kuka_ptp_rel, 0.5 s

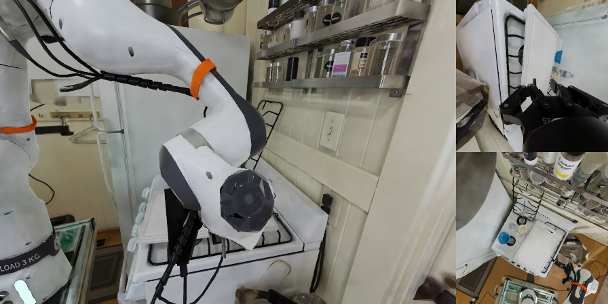R joints 4 10 -43 -133 52 101 -62, 425 -117 134, 18 76 -62, 7 62 78, 41. Camera 251 -533 467, 45 84 -32, 89 -46 5

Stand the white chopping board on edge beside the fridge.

PTP_REL {A1 -6.96, A2 9.87, A3 3.87, A4 7.59, A5 3.83, A6 -7.84, A7 -2.10}
GRIP(40.6)
